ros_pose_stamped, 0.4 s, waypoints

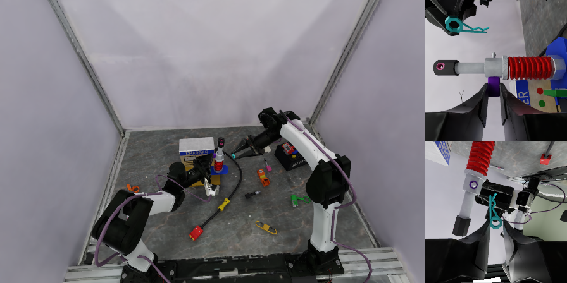R 358 -45 250, -11 75 -65, -88 -37 -28, 20. L 382 55 200, 51 -86 -4, -1 4 -100, 19. Camera -123 67 893, 65 -2 -76, -5 -100 -2
right_pose: {position: {x: 0.3582, y: -0.0452, z: 0.2502}, orientation: {x: -0.787, y: 0.455, z: 0.259, w: 0.328}}
right_gripper: {position: 0.0202}
left_pose: {position: {x: 0.3823, y: 0.0550, z: 0.2005}, orientation: {x: -0.184, y: 0.698, z: -0.667, w: 0.187}}
left_gripper: {position: 0.0195}

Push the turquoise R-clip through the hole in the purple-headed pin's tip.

right_pose: {position: {x: 0.3845, y: -0.0109, z: 0.2685}, orientation: {x: -0.637, y: 0.577, z: 0.380, w: 0.342}}
right_gripper: {position: 0.0000}
left_pose: {position: {x: 0.3825, y: 0.0557, z: 0.2003}, orientation: {x: -0.186, y: 0.697, z: -0.667, w: 0.187}}
left_gripper: {position: 0.0000}
